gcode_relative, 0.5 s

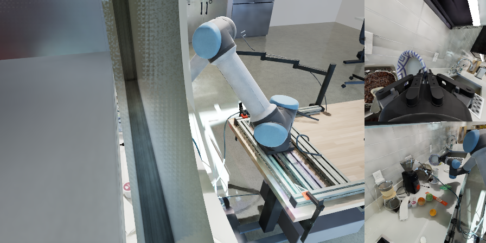R 657 -428 269, 79 -61 -2, -57 -75 34, 8. Camera 631 762 774, -19 -79 -58, -97 24 0

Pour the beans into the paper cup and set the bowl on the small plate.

G91 G1 X-0.2 Y-0.5 Z0.4 A0.5 B0.3 C0.0 S7.7
